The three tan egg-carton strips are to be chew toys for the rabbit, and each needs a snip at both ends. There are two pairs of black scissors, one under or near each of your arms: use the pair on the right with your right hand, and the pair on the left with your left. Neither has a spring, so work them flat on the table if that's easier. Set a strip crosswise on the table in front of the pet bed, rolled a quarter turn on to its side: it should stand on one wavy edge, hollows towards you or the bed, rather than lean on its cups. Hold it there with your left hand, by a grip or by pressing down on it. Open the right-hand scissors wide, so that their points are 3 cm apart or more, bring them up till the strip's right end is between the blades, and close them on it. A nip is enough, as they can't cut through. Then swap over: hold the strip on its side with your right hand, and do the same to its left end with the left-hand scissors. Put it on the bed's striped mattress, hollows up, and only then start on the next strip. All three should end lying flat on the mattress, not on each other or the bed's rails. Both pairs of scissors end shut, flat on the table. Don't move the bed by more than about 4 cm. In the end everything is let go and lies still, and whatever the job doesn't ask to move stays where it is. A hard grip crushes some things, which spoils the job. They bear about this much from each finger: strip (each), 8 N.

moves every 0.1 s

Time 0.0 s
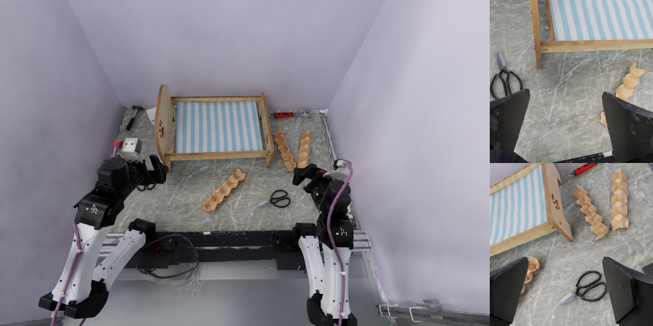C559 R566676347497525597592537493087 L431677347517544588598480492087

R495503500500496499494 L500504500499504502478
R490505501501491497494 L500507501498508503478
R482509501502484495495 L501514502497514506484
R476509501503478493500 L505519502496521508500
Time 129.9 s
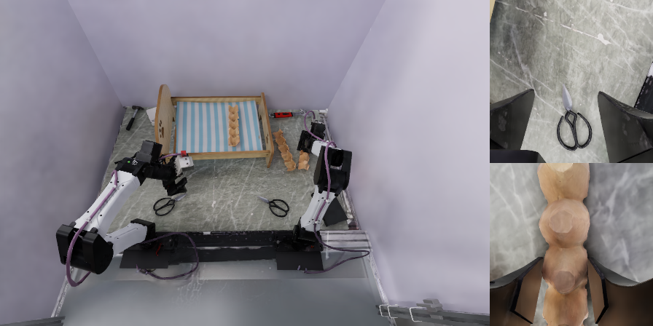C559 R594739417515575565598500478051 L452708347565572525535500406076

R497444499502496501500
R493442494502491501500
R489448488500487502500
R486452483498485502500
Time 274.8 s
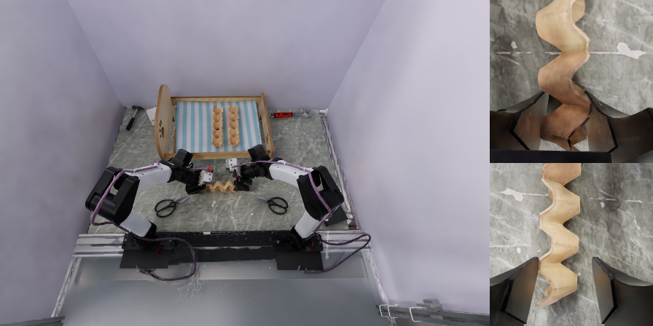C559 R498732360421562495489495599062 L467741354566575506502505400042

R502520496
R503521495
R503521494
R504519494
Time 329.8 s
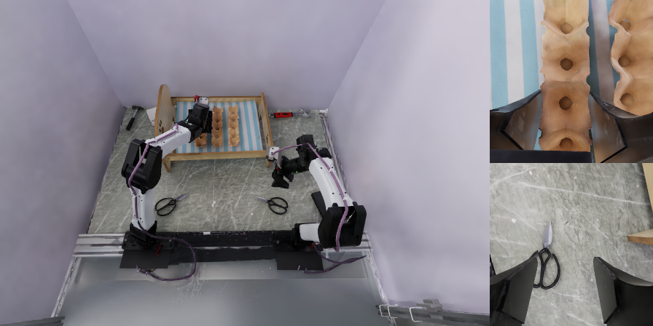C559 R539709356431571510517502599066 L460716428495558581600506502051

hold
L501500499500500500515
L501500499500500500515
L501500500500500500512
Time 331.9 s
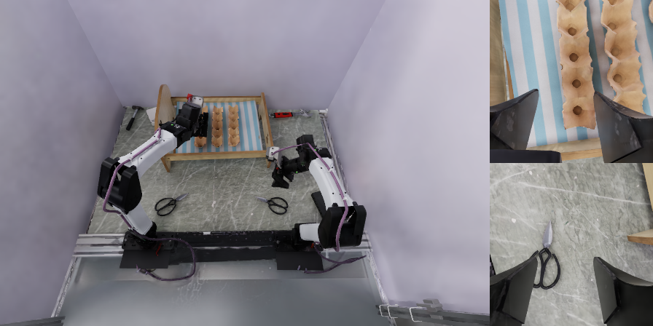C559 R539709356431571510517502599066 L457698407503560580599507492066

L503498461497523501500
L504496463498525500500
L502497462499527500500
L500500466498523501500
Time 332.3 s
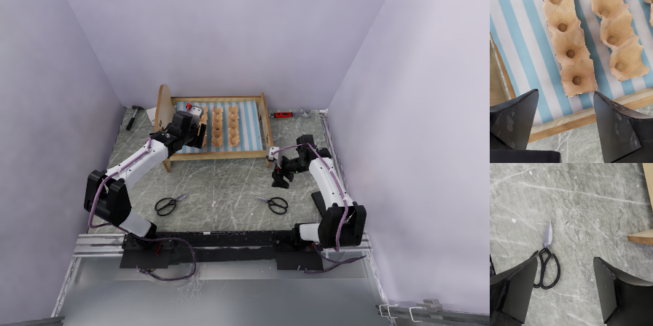C559 R539709356431571510517502599066 L456701396517564575596507473066

L501499462499525501500
L503498460499528500500
L502502463498524501500
L501502459497526501500
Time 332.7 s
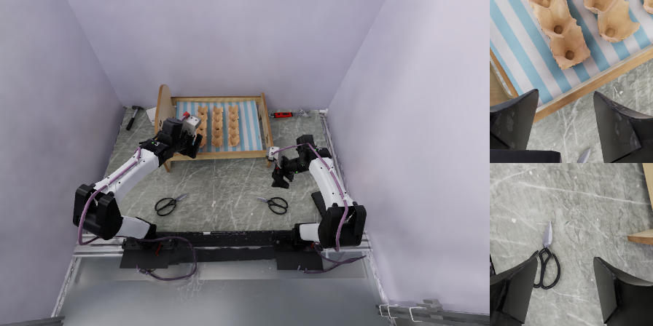C559 R539709356431571510517502599066 L455701386530565570589507456066

L503503456497528501500
L502506460496524501500
L501507455495526501500
L502507452495528501500
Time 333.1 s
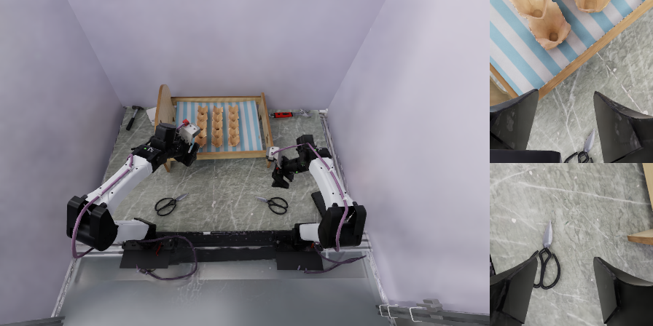C559 R539709356431571510517502599066 L454702378540566563581507442066

L501508457496525500500
L501509452495527500500
L502508451495528500500
L502508456495525500500
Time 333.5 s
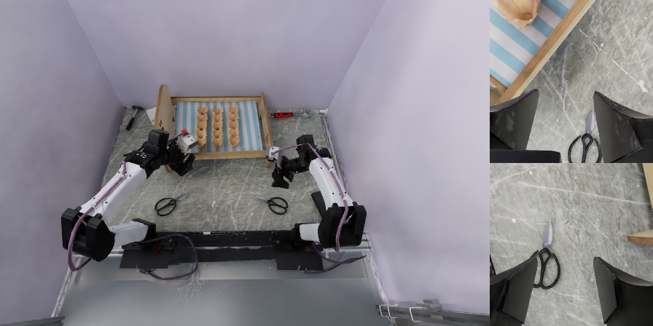C559 R539709356431571510517502599066 L452705367551569551567506426066

L502508456495525499500
L503507458495523499500
L503507459495522499500
L504506462495520498500
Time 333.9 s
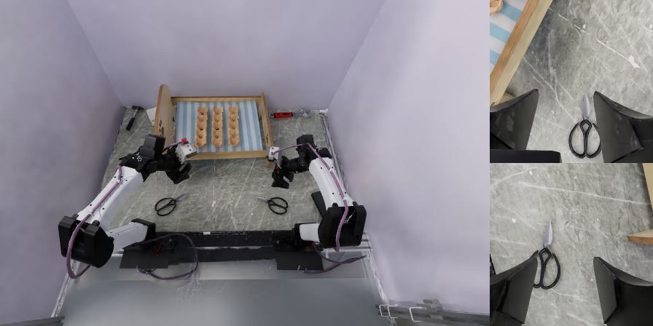C559 R539709356431571510517502599066 L451707359557571541554506416066

L504504468496516498500
L503504471496514497500
L504503473496513497500
L504502474496512497500
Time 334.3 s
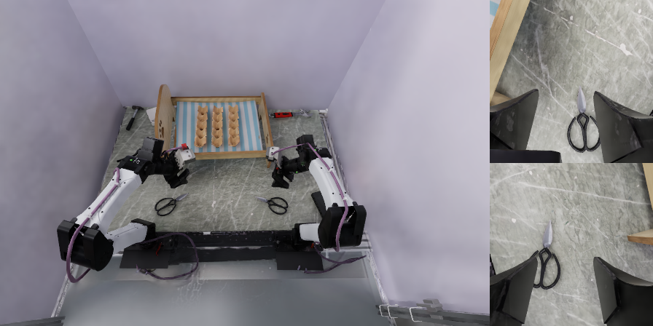C559 R539709356431571510517502599066 L451708354559572536547505412066

L504501475496512497500
L504502475495512497500
L504502475495511497500
L504501478496510496500
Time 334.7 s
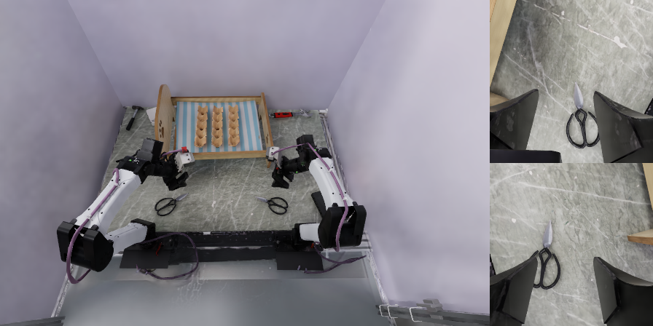C559 R539709356431571510517502599066 L451708352561573531541505409066

L505500481496508496500
L505499483496507496500
L505499484496506496500
L506499484496506496500
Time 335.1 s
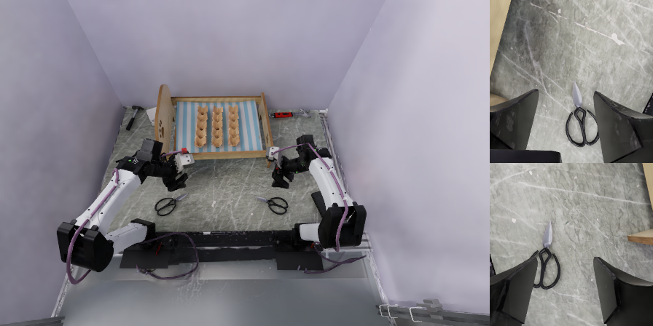C559 R539709356431571510517502599066 L450709351561573530540504408066

L506499485496506496500
L505498487497505496500
L504499490498504497500
L503499494499502498500
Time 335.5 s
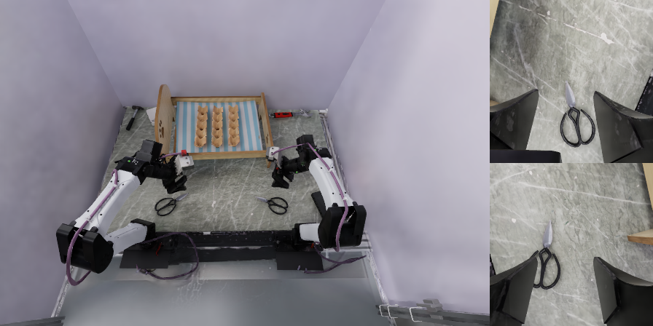C559 R539709356431571510517502599066 L451708348564572525536501407066

L502500497
hold
hold
hold
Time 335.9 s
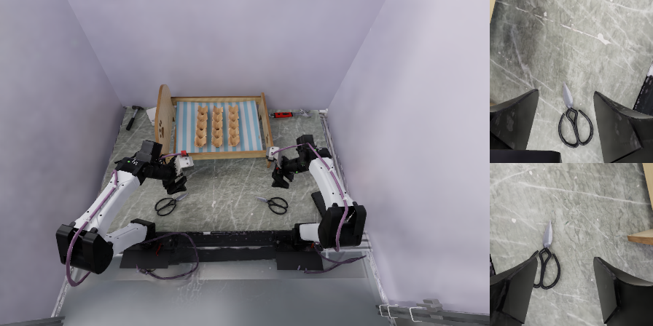C559 R539709356431571510517502599066 L452708347565572525535500406066

hold
hold
hold
hold
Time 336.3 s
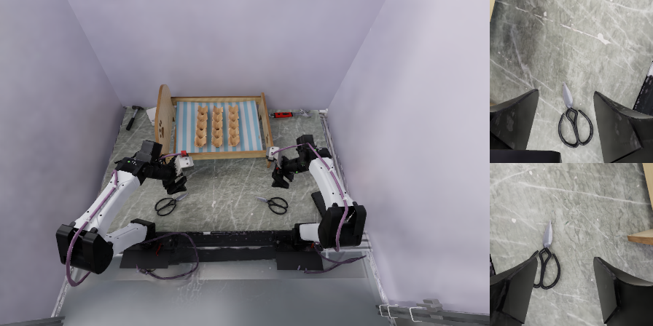C559 R539709356431571510517502599066 L452708347565572524535500406066

hold
L499500502
L499500502
hold
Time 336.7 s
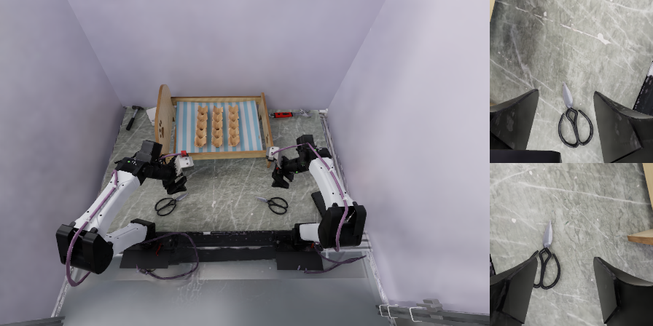C559 R539709356431571510517502599066 L452708347565572524535500406066

hold
hold
hold
hold
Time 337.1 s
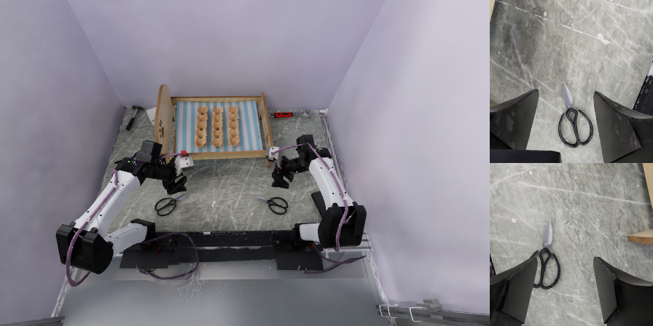C559 R539709356431571510517502599066 L452708347565572524535500406066

done
